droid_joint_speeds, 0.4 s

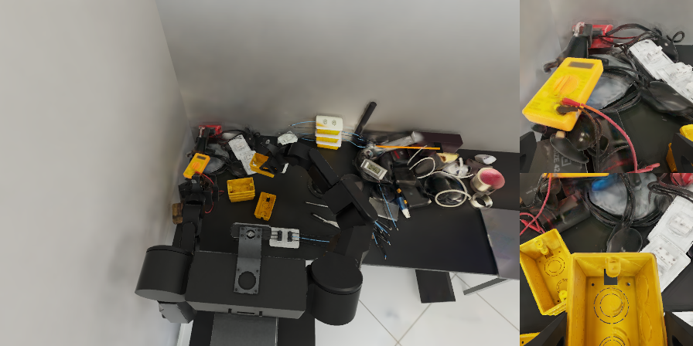R joints -55 21 52 -72 -57 36 56, 535 -10 186, 21 67 -71, 96 -29 1, 66. L joints -2 -5 3 113 5 0 -42, 443 233 143, 94 1 -35, 1 -100 0, 99. Camera -173 -35 1221, 53 3 -85, 7 -100 1

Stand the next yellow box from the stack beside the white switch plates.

[0.17, 0.06, -0.05, 0.03, 0.20, -0.18, -0.16, 0.48, 0.00, 0.00, 0.00, 0.00, 0.00, 0.00, 0.00, 0.01]
